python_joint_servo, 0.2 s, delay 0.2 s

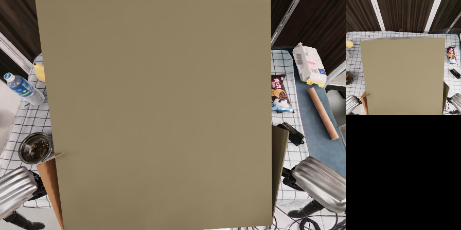R joints 37 -16 -22 -115 -121 81 35, 239 -266 346, -20 63 -75, 82 53 23, 105, tips -18 63 141, -24 158 141, -27 81 82, -41 81 70, -57 80 61. L joints -54 -23 44 -113 120 90 -31, 225 245 350, -15 -54 -83, 80 -56 22, 102, tips -17 61 142, -10 153 146, 9 80 89, 27 80 84, 43 78 76. Camera 207 -32 882, 40 1 -92, -2 -100 -2
right.servo_j([0.650, -0.280, -0.385, -2.003, -2.105, 1.419, 0.614])
right.gripper.move(0.105)
right.move_thumb(-0.018, 0.063, 0.141)
right.move_index(-0.024, 0.158, 0.141)
right.move_middle(-0.027, 0.081, 0.082)
right.move_ring(-0.041, 0.081, 0.070)
right.move_little(-0.057, 0.080, 0.061)
left.servo_j([-0.934, -0.395, 0.762, -1.974, 2.094, 1.563, -0.535])
left.gripper.move(0.102)
left.move_thumb(-0.017, 0.061, 0.142)
left.move_index(-0.010, 0.153, 0.146)
left.move_middle(0.009, 0.080, 0.089)
left.move_ring(0.027, 0.080, 0.084)
left.move_little(0.043, 0.078, 0.076)

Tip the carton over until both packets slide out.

right.servo_j([0.648, -0.287, -0.391, -2.017, -2.152, 1.423, 0.609])
right.gripper.move(0.106)
left.servo_j([-0.920, -0.402, 0.773, -1.994, 2.128, 1.557, -0.513])
left.gripper.move(0.103)
